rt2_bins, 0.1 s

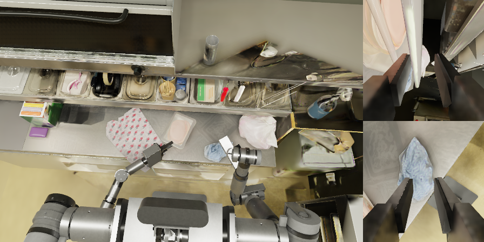R 359 -238 168, 30 -10 -95, -82 -54 -20, 20. L 401 59 85, 62 -78 -9, 12 -2 99, 22. Camera 37 -19 1315, 38 2 -92, 7 -100 0

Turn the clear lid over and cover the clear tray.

0 128 128 128 128 128 128 193 126 130 129 127 128 129 184
